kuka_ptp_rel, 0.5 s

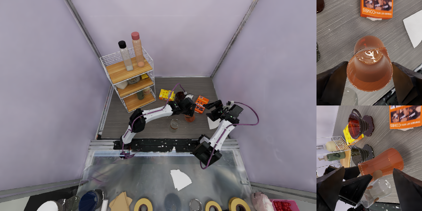R joints -44 51 49 -52 -45 26, 224 -336 202, 79 23 -57, -42 -47 -77, 86. L joints -67 122 108 -30 -11 -36, 241 -210 145, 46 -56 -69, -51 -80 31, 73. Camera -155 16 951, 49 2 -87, 0 -100 -2

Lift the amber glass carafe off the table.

R: PTP_REL {A1 -7.07, A2 13.37, A3 -2.73, A4 -16.08, A5 -11.47, A6 -2.25}
L: PTP_REL {A1 0.10, A2 -2.87, A3 -14.14, A4 18.86, A5 -5.89, A6 -8.96}
L: GRIP(31.7)
